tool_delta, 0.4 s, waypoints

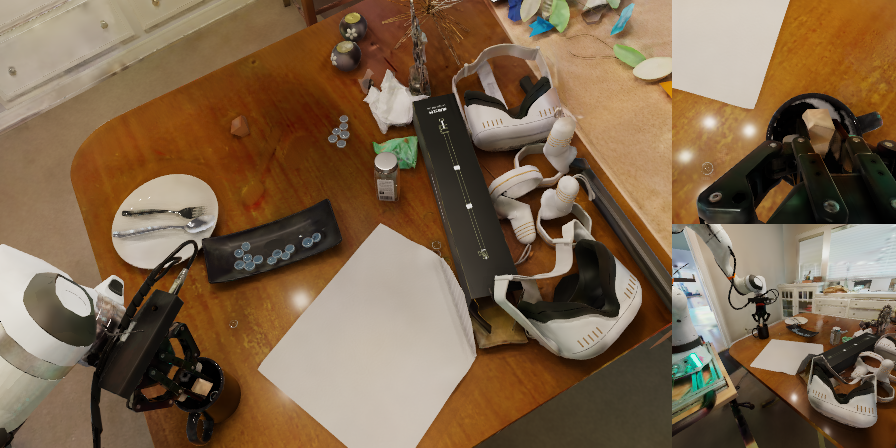R -315 771 189, 47 86 -20, -38 0 -92, 24. Camera 866, -12 85 51, 99 13 0

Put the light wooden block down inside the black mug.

R498497508500500501477
